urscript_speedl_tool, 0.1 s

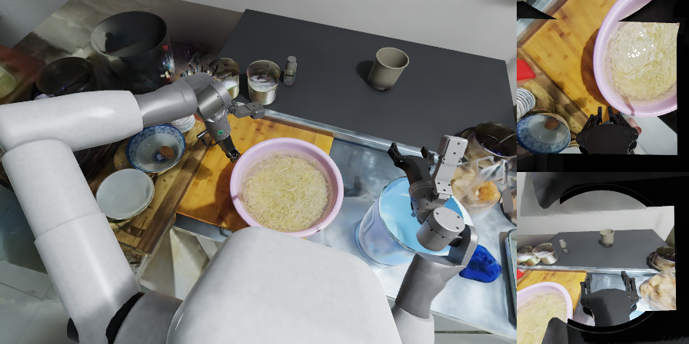R 407 605 420, 15 26 95, 99 1 -16, 72. L -71 709 457, 12 99 7, 64 -3 -77, 14. Camera 861, 1 87 50, 100 -1 0

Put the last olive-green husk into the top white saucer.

speedl(in_tool([0.000, 0.000, 0.000, 0.00, 0.00, 0.00]), a=5) # right
rq_move(0) # right
speedl(in_tool([-0.020, 0.136, 0.019, -0.03, -0.11, 0.28]), a=5) # left
rq_move(203) # left
